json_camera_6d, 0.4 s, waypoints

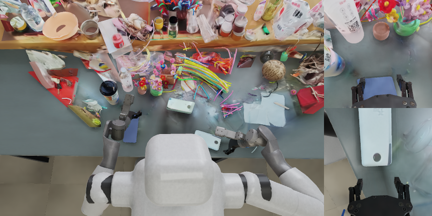R 342 191 1210, -24 24 94, 32 -90 31, 72. L -162 13 1262, 14 -35 93, 97 22 -7, 72. Camera 1256, 1 -32 -95
{"right": {"position": [0.342, 0.191, 1.210], "rotation": [-0.919, -0.371, -0.135, 0.316, -0.896, 0.312], "gripper": 0.072}, "left": {"position": [-0.162, 0.013, 1.262], "rotation": [0.175, -0.913, -0.368, 0.974, 0.215, -0.070], "gripper": 0.072}}

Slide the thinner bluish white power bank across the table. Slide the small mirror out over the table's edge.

{"right": {"position": [0.338, 0.195, 1.224], "rotation": [-0.919, -0.370, -0.134, 0.315, -0.896, 0.312], "gripper": 0.031}, "left": {"position": [-0.164, 0.003, 1.274], "rotation": [0.180, -0.913, -0.367, 0.974, 0.218, -0.064], "gripper": 0.061}}
